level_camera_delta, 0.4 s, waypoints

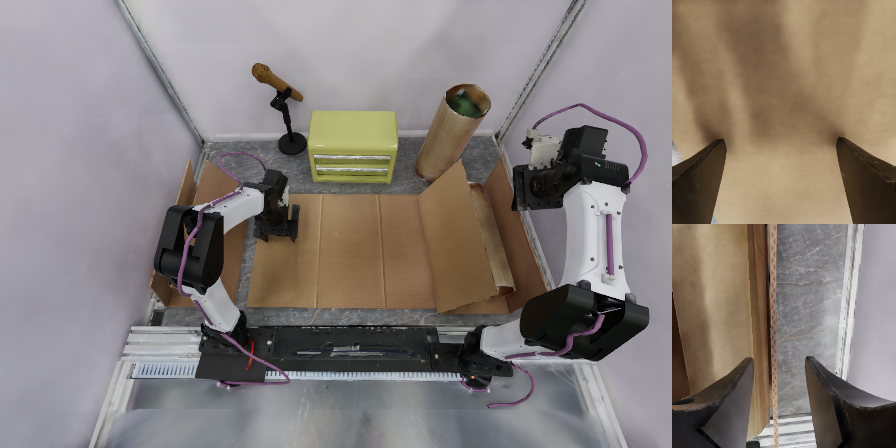R 439 625 402, 11 85 52, 99 -12 -1, 39. L -202 836 425, 1 98 19, 100 -1 -4, 80. Camera 853, -3 87 49, 100 3 0

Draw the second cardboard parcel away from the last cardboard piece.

R495497491497499506501 L499506496498499501501
